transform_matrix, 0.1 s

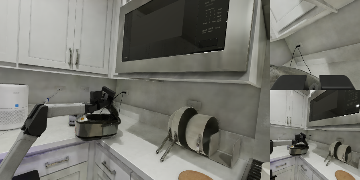R 612 126 285, 90 40 17, 43 -82 -38, 0. Camera 54 -691 443, 69 72 -4, 72 -69 8
matrix: 0.015 0.434 0.901 0.612 -0.416 -0.817 0.400 0.126 0.909 -0.380 0.168 0.285; gripper: 0.000

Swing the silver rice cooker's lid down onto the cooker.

matrix: 0.333 0.289 0.898 0.573 -0.554 -0.710 0.434 0.163 0.763 -0.642 -0.076 0.250
